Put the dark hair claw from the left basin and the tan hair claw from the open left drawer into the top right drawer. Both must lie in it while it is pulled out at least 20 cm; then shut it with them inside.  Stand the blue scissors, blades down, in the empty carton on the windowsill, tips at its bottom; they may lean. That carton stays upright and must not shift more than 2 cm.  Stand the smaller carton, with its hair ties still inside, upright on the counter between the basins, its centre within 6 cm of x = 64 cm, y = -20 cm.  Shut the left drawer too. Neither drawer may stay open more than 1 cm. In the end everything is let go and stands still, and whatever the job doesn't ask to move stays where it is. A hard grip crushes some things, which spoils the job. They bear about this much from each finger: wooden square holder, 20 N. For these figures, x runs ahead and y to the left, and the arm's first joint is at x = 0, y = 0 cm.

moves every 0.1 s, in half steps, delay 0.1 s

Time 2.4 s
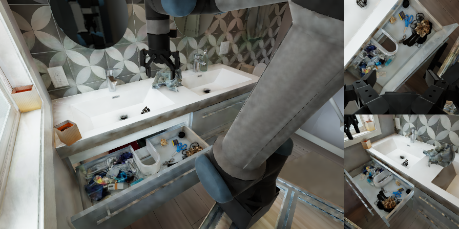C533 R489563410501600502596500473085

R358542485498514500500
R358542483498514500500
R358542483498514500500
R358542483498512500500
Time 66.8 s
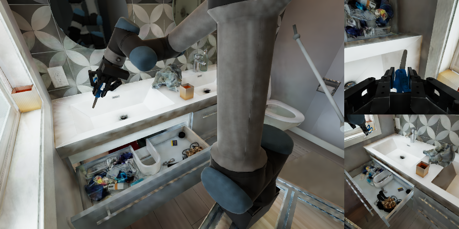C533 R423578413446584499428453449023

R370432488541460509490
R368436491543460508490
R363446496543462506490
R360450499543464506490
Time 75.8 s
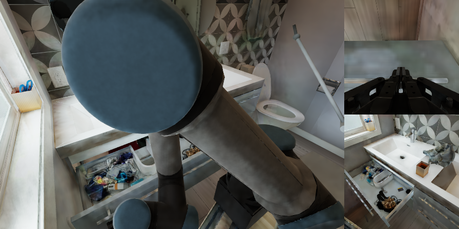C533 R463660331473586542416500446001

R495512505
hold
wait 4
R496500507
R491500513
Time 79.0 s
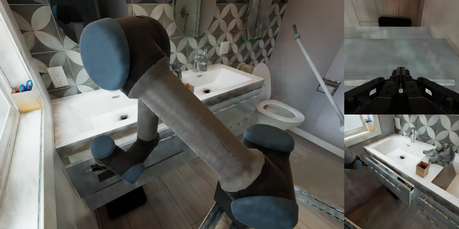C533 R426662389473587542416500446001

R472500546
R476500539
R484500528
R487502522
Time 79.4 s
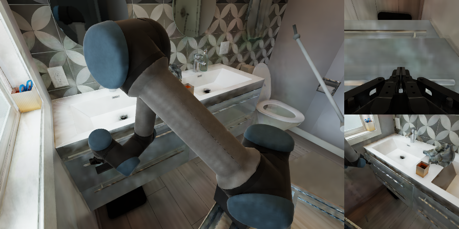C533 R421662397473586542416500446001

R490502517
R491502514
R496500509
R499500504
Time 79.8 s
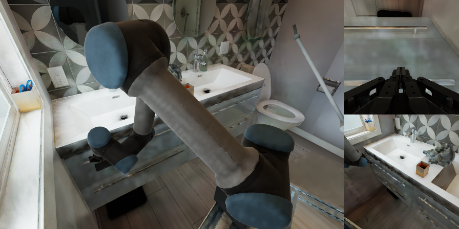C533 R419662400473586542416500446001

hold
hold
R511490485
R521480468
R534452446500500500540
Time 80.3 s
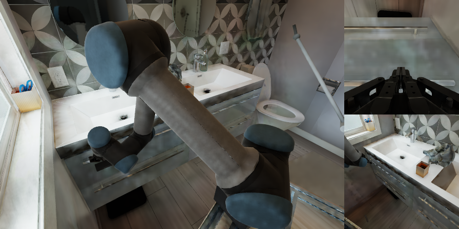C533 R420662399473587542416500446001

R538432435500500500540
R536410436500500500540
R532404443500500500540
R521416460500500502540
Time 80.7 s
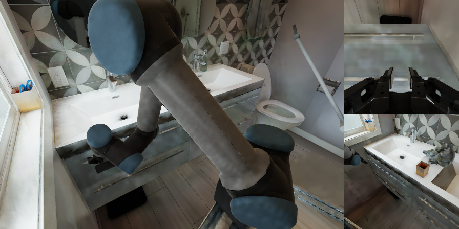C533 R427650388474587542416500446032

R517436469500500502540
R508468484500500502534
R504484491500500500522
R499498496500500500510
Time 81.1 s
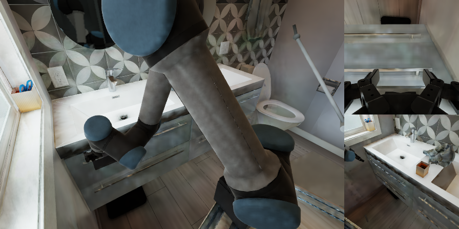C533 R430640384473587542415500447080

R499498496
R499496496
R499496496
R499498496
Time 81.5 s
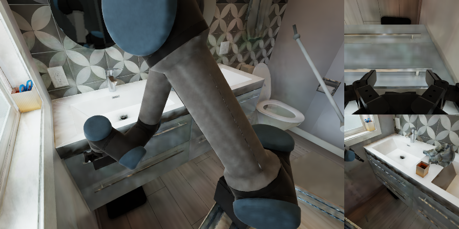C533 R430640384473587542415500447085

hold
hold
hold
hold
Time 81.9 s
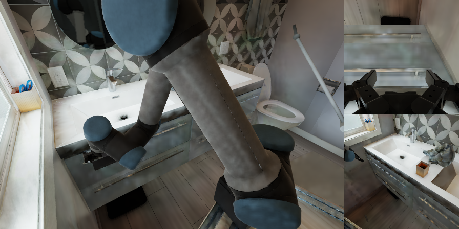C533 R430640383473587542415500447085

hold
hold
hold
hold
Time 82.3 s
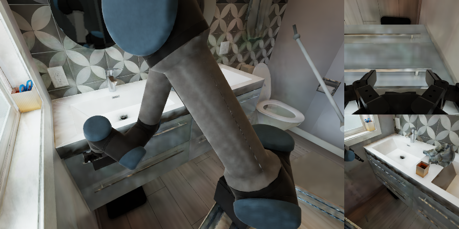C533 R430640383473587542415500447085

hold
hold
hold
hold
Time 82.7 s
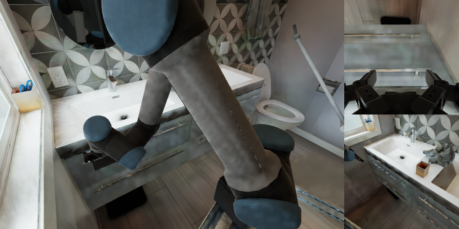C533 R430640383473587542415500447085

done
